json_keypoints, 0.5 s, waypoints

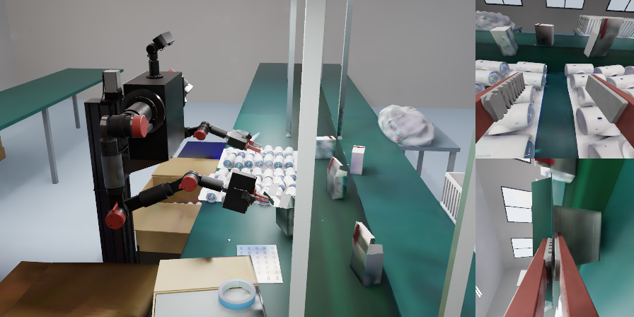R 478 -257 158, 96 4 -28, -27 -13 -95, 2. L 396 408 131, 93 1 -36, 2 -100 2, 70. Camera 530 -1771 871, -10 93 -34, 99 11 0
{"right": {"points": [362.5, -261.8, 190.9, 480.7, -255.9, 168.4, 474.8, -258.7, 147.4]}, "left": {"points": [283.9, 406.4, 174.6, 396.5, 362.5, 131.9, 394.8, 452.5, 129.8]}}

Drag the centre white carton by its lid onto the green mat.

{"right": {"points": [296.8, -265.8, 188.9, 412.9, -246.5, 163.4, 407.3, -249.7, 143.7]}}
